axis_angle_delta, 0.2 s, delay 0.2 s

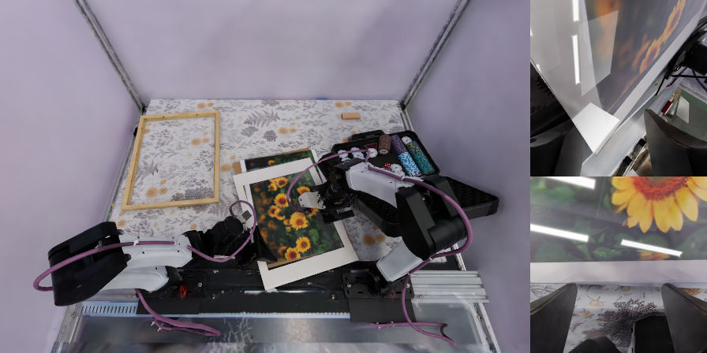R 249 -215 17, -1 7 -100, 96 28 1, 82. L 66 19 37, 9 -77 -64, 17 -62 77, 53. Camera -121 11 854, 51 2 -86, 0 -100 -2

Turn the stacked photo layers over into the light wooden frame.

right position: -2.7 0.2 -1.2; rotation: 0.26 0.96 -0.04 6.8; gripper: 8.3
left position: 1.0 0.2 0.8; rotation: -0.58 -0.59 0.57 5.7; gripper: 5.2
